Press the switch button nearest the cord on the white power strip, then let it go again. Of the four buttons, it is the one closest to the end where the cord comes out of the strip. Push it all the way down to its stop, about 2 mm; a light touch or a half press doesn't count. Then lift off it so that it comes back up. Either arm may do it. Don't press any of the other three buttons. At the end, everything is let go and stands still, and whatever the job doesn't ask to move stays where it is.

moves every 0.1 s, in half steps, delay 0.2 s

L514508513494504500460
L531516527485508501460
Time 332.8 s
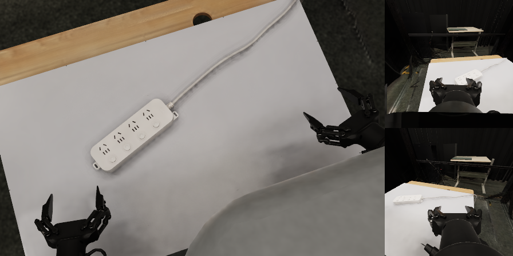C575 R564749334451555568582501558090e642654219 L443750290488556582599498516089e463681147

L542516544482510502460
L548518552480512502460e451562562
L543516548483510500460e449556563
L543520547483512500467
L550526547478512501483
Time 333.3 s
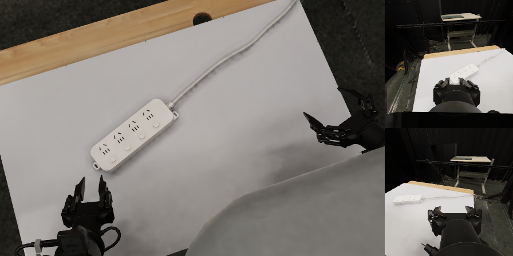C575 R564749334451555568582501558090e642654219 L451755298493568573600500509026e454690158

L539528539478516507500e266496663
L542536538475518506500e326490681
L539534545477516507500
L535524546484514505500
L535528546482514504500e454484647
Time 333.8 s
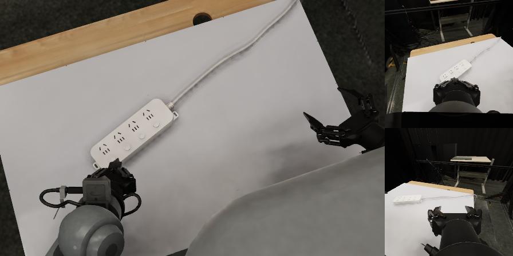C575 R564749334451555568582501558090e642654219 L463762308500581559600500500000e413694191

L535534546478512503500e465476657
L527526550484510505500
L521530543484510505500
L522532535482510502500e497468613
L512526538488508504500
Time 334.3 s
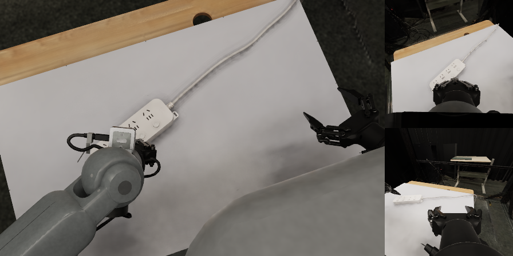C575 R564749334451555568582501558090e642654219 L473769319505590543599500489000e404690227

L511522529490506503500
L510518514491504501500e503476558
L503514516493504502500e501472551
L501514515495504502500
L502514511495502502500
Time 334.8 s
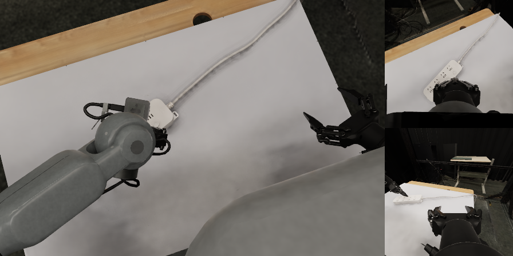C575 R564749334451555568582501558090e642654219 L477774325506594533599500483000e405684247

L504514506494502500500e503476539
L503512510496502501500e499466546
L497510514497504503500
L502512507
L501506503e501482522
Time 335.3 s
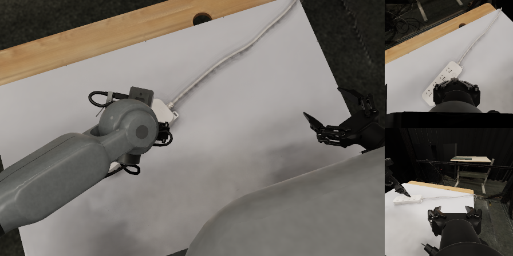C575 R564749334451555568582501558090e642654219 L478777328506596529598500481000e406679256

Le498482518
hold
hold
hold
hold
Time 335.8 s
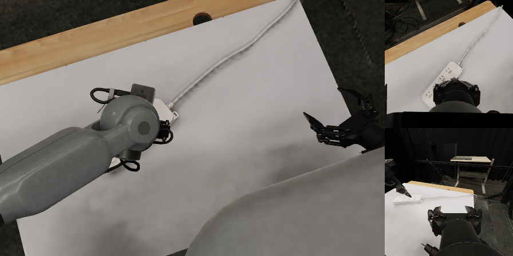C575 R564749334451555568582501558090e642654219 L479778329506596528598500480000e406677260

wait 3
L498504506
L499510508
L499512510e504476531
L499512508e504468537
L492510510
L496514505
L499514504e507478528
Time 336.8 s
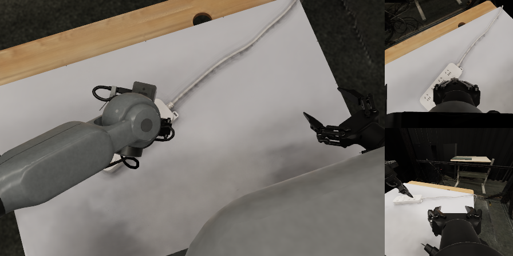C575 R564749334451555568582501558090e642654219 L479781331506596528598499480000e407673264

L500514500e506470532
L492508504
L494508500
L498506499
L500506500e506476525
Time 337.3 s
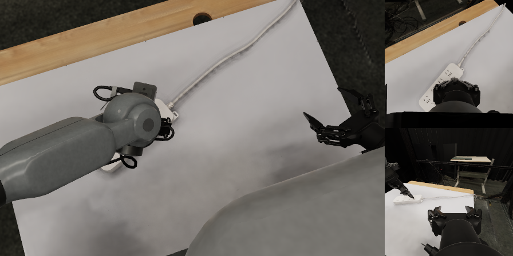C575 R564749334451555568582501558090e642654219 L479783331506596528598500480000e408669269

L501506498e507470530
L496504499
L495508496
L495510496
L495510496e507484515
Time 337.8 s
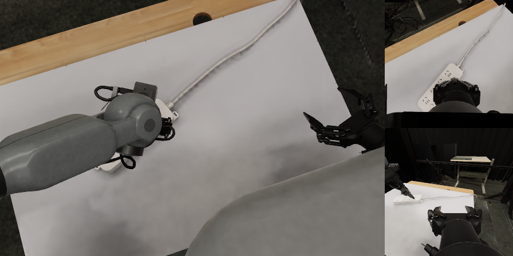C575 R564749334451555568582501558090e642654219 L479784332506596528598500480000e409666273

L495510496e508482520
L500500500500500500500
L500500500
hold
hold
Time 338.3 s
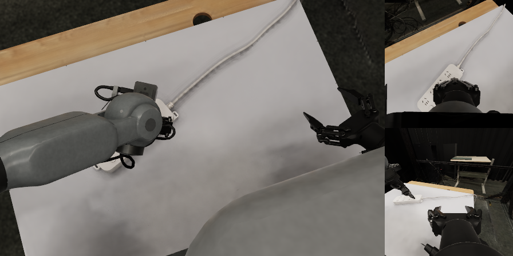C575 R564749334451555568582501558090e642654219 L480784333507596529598499480000e410663275

L499494497
L499486497
L498468495
L498454493
L498438482502502501540e473458497
L497432467500502500540e465454490
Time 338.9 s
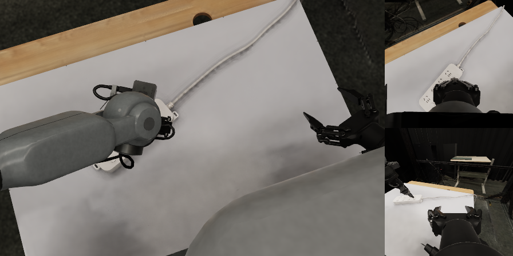C575 R564749334451555568582501558090e642654219 L479780332506596528598499480000e408661275

L493432453500502500540
L493434447500502500540
L499448455501500498540
L500460468501500498536
L500480481500500500521
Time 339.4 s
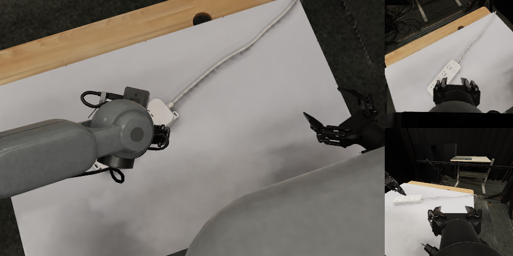C575 R564749334451555568582501558090e642654219 L477765322506596528598500480061e400652271

L499490496500500500509
Le499490504
hold
hold
hold
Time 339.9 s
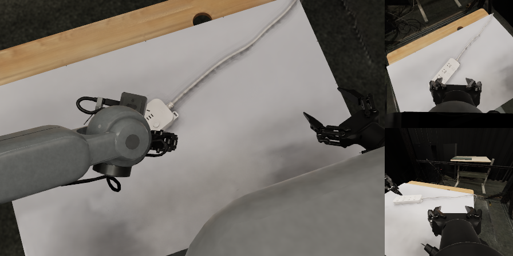C575 R564749334451555568582501558090e642654219 L477761319506596528598500480089e398649269

hold
hold
hold
hold
hold
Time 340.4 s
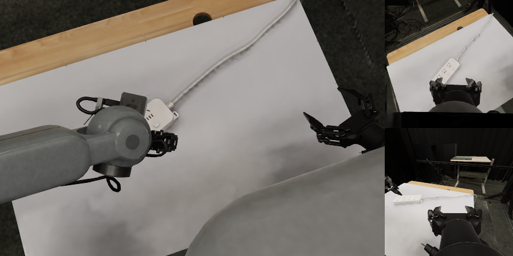C575 R564749334451555568582501558090e642654219 L477761319506596528598500480089e398649269

hold
hold
hold
hold
hold
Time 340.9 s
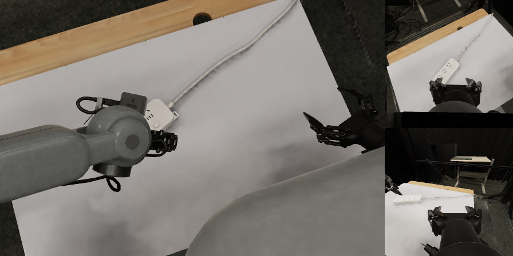C575 R564749334451555568582501558090e642654219 L477761319506596528598500480089e398649269

hold
hold
hold
hold
hold
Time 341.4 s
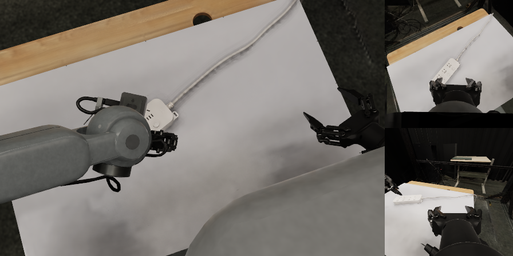C575 R564749334451555568582501558090e642654219 L477761319506596528598500480089e398649270

done
